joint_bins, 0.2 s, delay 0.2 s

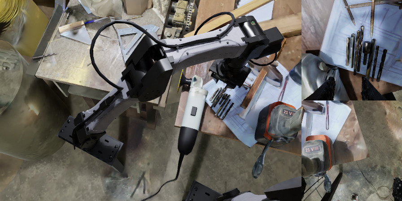R joints -41 90 110 -89 -17 -37, 273 -394 302, 44 2 -90, -1 -100 -2, 94. L joints -42 133 126 -81 0 -36, 341 -77 99, 3 -1 -100, -12 -99 1, 32. Camera -70 -31 801, 33 17 -93, 46 -89 0

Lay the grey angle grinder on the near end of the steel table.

128 128 128 128 128 128 255 123 109 100 138 129 105 179
